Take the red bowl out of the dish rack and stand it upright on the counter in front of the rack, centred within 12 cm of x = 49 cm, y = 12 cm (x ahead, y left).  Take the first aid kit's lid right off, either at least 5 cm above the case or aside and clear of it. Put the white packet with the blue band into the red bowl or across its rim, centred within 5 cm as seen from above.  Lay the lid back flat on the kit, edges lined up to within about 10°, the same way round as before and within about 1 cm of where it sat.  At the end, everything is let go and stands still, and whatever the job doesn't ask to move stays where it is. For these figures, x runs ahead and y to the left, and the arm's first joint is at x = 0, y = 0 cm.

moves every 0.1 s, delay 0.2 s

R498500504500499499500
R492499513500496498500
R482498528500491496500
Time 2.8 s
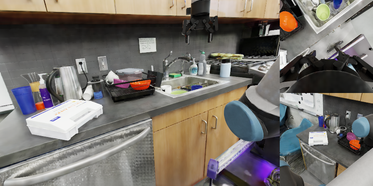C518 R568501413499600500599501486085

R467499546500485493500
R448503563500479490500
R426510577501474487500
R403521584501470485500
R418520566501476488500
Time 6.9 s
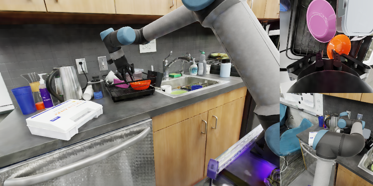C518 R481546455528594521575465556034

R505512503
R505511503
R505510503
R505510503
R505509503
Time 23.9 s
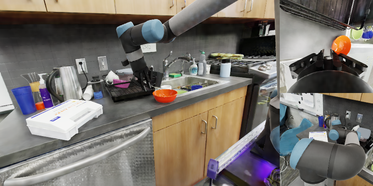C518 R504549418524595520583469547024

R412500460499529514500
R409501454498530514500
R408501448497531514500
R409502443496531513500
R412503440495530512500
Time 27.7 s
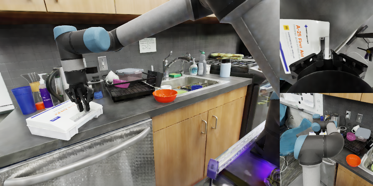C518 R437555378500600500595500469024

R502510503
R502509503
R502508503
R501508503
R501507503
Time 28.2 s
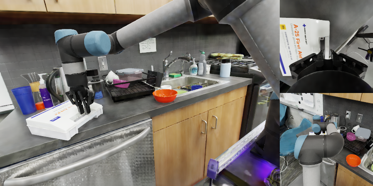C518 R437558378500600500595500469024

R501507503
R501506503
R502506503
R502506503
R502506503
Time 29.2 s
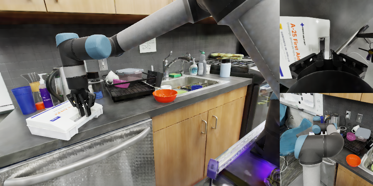C518 R437560379500600500595500469024

R502504503
R502503503
R502503502
R501502502
R501502502500500500476
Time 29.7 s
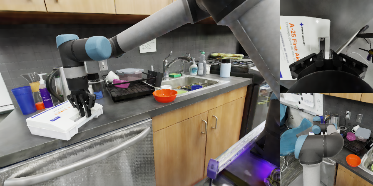C518 R437561379500600500595500469024

R500501501500500500476
R500500501500500500476
hold
R500500500500500500482
R500500499500500500482
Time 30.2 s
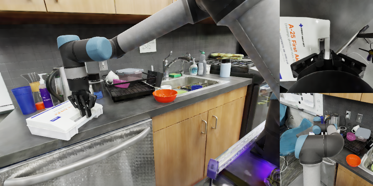C518 R438562379500600500595500468018

R500500499500500500482
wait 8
R500494499
R501488499
R501482499
R501476499
R501472499
R500469499
R500468499
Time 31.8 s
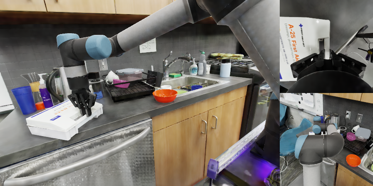C518 R438560379501600499595499468018

R500473499
R503473498501502501490
R506474496501503501490
R508473495501504501490
R510472493501505501490
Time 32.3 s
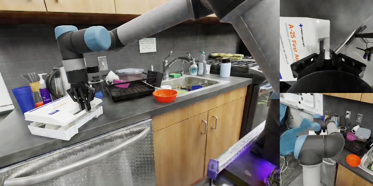C518 R439554379502600499595498468018

R511473492501504501490
R513476491500505501490
R515479489500505501490
R517481488500506501490
R519482487500507501490
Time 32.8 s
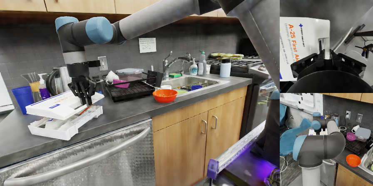C518 R442548378501600500593499464018

R520483487500507501490
R520483486500507501490
R517485488500506501490
R517488488500506501490
R518490488500506500490
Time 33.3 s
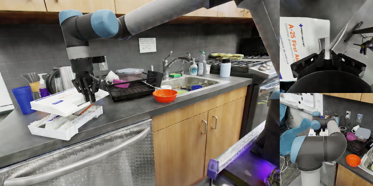C518 R447544375501600499590499457018

R520491488500507500490
R521492488501508500490
R522493488501508501490
R522493488501508501490
R523493488500508501490
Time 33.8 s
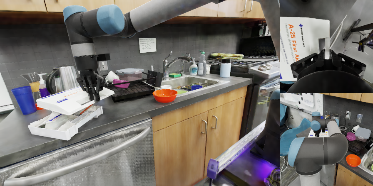C518 R453543373502600499587498451018

R521493489500508501490
R521493490500508501490
R522494491500509501490
R523494493500509500490
R524494494500510500490
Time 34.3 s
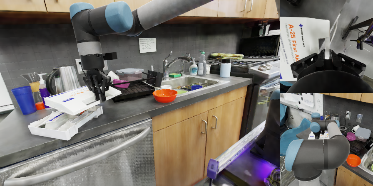C518 R460542370502600499583498444018

R524494495500510500490
R524494495500510501490
R523495496500510501490
R523495498501510501490
R523495500501511501490
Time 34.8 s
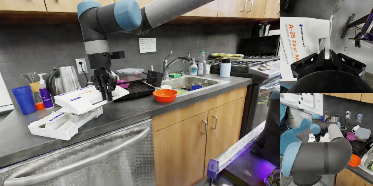C518 R467542368502600498577497436018

R524495502500511501490
R524495504500511500490
R524495505500511500490
R524495505500511500490
R523495507500511501490
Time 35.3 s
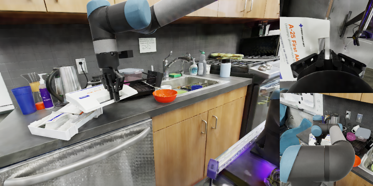C518 R474542368502600498569497428018

R523495508500512501490
R522495510500512501490
R522495511500512501490
R521495512500511500490
R521495513500511500490
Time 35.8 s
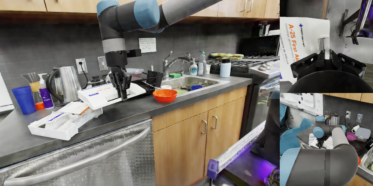C518 R481542371502600498560497420018

R516495510500509500490
R515498510500508501490
R515500511500508501490
R515502512500509501490
R516503514500509501490
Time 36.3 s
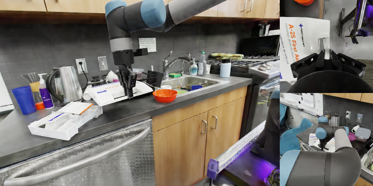C518 R486542374503600497552496415018

R512502511501507501490
R511505510501507500490
R510508509501506500490
R510512510500506500490
R510514510500506501490
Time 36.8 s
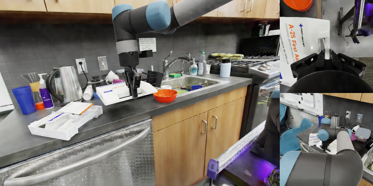C518 R491544378502600497545496411018

R510515510500506501490
R508512508500505501490
R506513507501504501490
R504515505
R503517504
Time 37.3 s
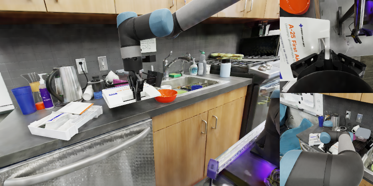C518 R494549381502600496539496408018

R502520503500502501490
R502521503
R502522503
R502521503500502500490
R502520502
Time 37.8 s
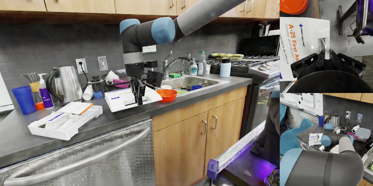C518 R495554382502600497537496407018

R501519501
R500517501
R500516501
R500514500
R500513500
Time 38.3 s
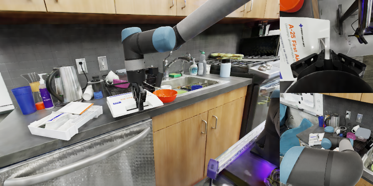C518 R495561383502600496536496407018

R500511500
R499510500
R499509500
R499508500
R499507500
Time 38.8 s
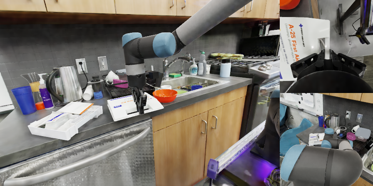C518 R495565383502600496536496407018

R499506500
R500505500
R500504500
R500504500
R499504500
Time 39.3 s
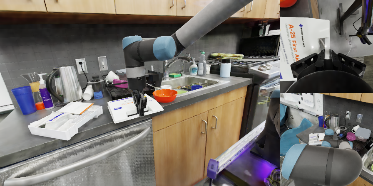C518 R495567383502600496536496407018

R499503500
R499503500
R499503500
R499503500
R500503500
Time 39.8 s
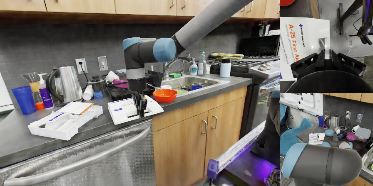C518 R495569383502600496536496407018

R500503500
R500503500
R499503500
R499503500
hold
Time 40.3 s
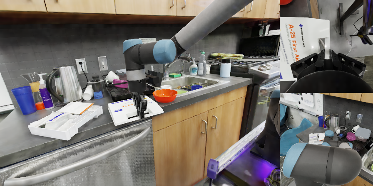C518 R495570383502600496536496407018

hold
hold
hold
hold
R500499498500500500514
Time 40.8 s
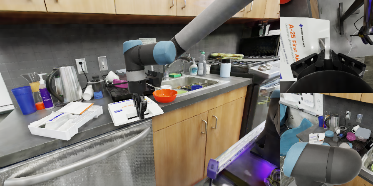C518 R495571383502600497536496407018

R501499497500500500511
R501499497500500500511
R501498497500500500511
R501492498500500500505
R500485498
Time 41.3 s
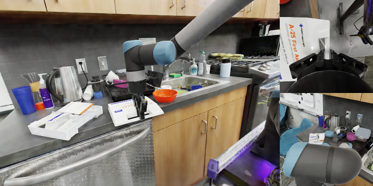C518 R495571383502600497536496407026

R500479498
R499475499
R499473499
R498472500
R498472500501499501540
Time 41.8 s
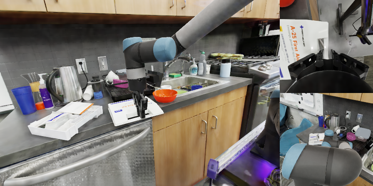C518 R496568382502600496535496407029

R498471500501499501540
R498471500501499501540
R498470500501500501540
R498470499500500501540
R499470499500500501529
